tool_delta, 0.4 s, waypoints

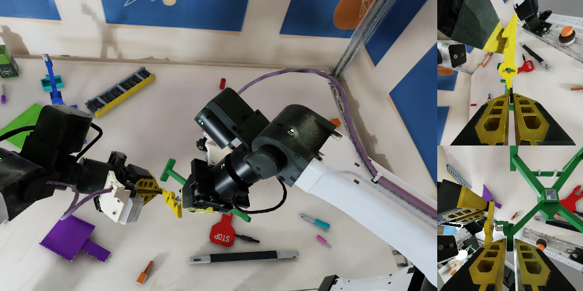R 13 486 180, -48 87 -12, 87 49 5, 10. L -61 507 216, 86 51 7, -30 60 -74, 3. Camera 699, 10 84 54, 99 -12 0

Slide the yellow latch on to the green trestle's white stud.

R500498501501500499490 L500500496500499500497
